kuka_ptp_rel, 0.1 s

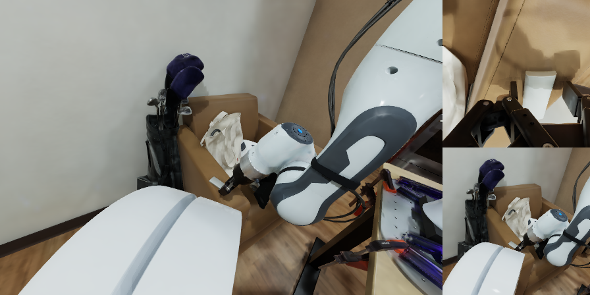R joints 46 56 -10 -117 25 195 9, 548 299 22, 43 6 -90, -13 99 0, 54. Camera 333 600 472, 53 -61 -59, -70 -71 10

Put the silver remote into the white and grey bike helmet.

PTP_REL {A1 -0.26, A2 0.31, A3 0.17, A4 0.36, A5 -0.13, A6 0.10, A7 0.00}
GRIP(49.9)
